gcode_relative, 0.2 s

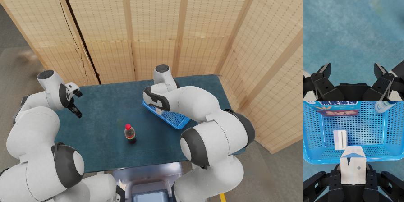R 492 -125 212, 0 -2 -100, -72 -70 2, 37. L 437 392 277, 0 0 -100, -68 -73 0, 85. Camera -97 -27 1148, 55 -3 -83, -7 -100 -1

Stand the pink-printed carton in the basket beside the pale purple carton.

T1 G91 G1 X1.6 Y-28.7 Z-7.5 A0.0 B0.0 C0.6 S0.0
